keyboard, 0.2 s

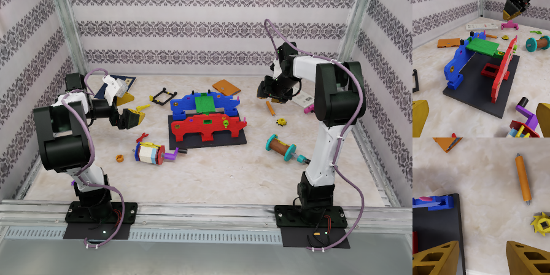R 218 689 934, -26 84 48, 96 30 0, 39. L -221 631 807, 84 29 46, 48 0 -88, 92. Camera 820, 0 69 73, 100 0 0

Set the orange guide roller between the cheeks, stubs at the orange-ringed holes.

R> d9 f11 w18 k2 q3 l3 x1
